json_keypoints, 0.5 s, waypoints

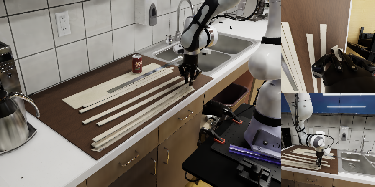R 449 -174 223, -2 1 -100, -100 4 2, 24. Camera -171 959 881, 56 -67 -50, -77 -64 0
{"arm": {"points": [451.1, -174.9, 342.5, 470.5, -174.8, 222.1, 426.9, -173.2, 223.0]}}

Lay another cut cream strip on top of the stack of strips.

{"arm": {"points": [435.2, -167.9, 337.7, 445.8, -166.8, 217.8, 425.5, -165.9, 217.7]}}
